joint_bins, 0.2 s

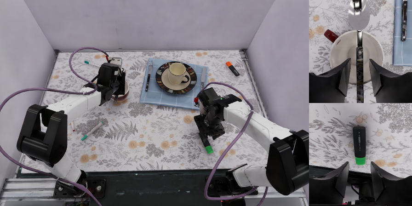R joints 21 81 51 -56 0 6, 186 -228 57, 6 1 -100, 27 -96 0, 42. L joints -20 99 63 -6 -11 -9, 431 173 95, 75 -8 -65, -10 -99 0, 36. Camera -101 15 831, 52 -2 -86, -2 -100 1

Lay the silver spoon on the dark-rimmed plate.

124 133 134 131 128 128 118 128 128 128 128 128 128 0
